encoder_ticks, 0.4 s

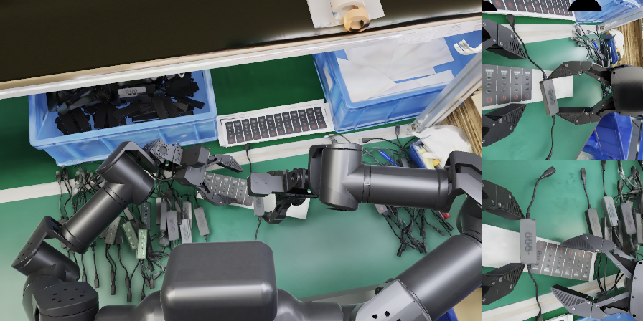R joints -89 -62 105 -137 -57 55 21, 305 -110 46, 0 34 -94, 100 1 0, 75. L joints -28 36 -45 -104 6 22 -67, 353 -34 43, -15 -78 -61, -97 23 -6, 77. Camera 49 -32 1151, 32 -1 -95, -3 -100 0
1034,1344,3242,484,1400,2679,2282,75,1724,2454,1540,860,2121,2300,1290,77

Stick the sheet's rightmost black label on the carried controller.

1031,1331,3247,485,1411,2673,2294,69,1720,2442,1530,873,2114,2295,1290,77
